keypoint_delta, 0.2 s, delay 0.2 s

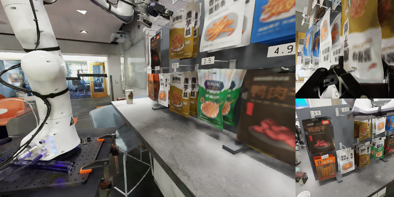R 150 -317 731, 73 51 -45, 52 0 85, 59. Camera 291, -1 19 98, 100 3 0

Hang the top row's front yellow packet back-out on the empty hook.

R491568498505470485514470490
